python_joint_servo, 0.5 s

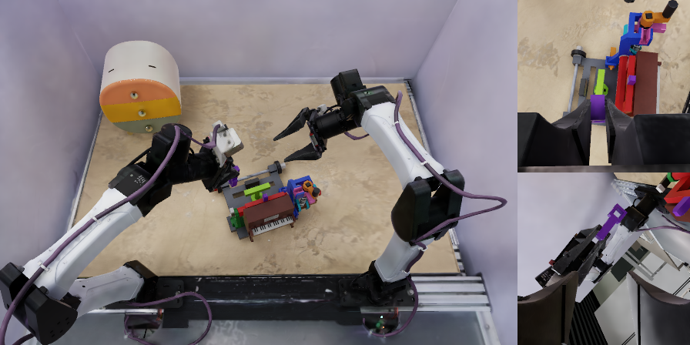R joints 16 99 94 -66 -58 61, 286 -55 285, -8 86 -50, -60 -44 -67, 52. L joints -35 62 59 -27 23 15, 239 65 262, 42 -78 -46, -89 -46 -3, 14. Camera -162 13 966, 49 -1 -87, -1 -100 0
right.servo_j([0.284, 1.735, 1.635, -1.144, -1.016, 1.058])
right.gripper.move(0.052)
left.servo_j([-0.617, 1.084, 1.031, -0.463, 0.397, 0.257])
left.gripper.move(0.014)

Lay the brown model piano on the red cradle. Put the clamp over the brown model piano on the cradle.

right.servo_j([0.247, 1.813, 1.619, -1.152, -1.172, 1.460])
right.gripper.move(0.051)
left.servo_j([-0.596, 1.210, 1.007, 0.072, 0.645, 0.418])
left.gripper.move(0.000)
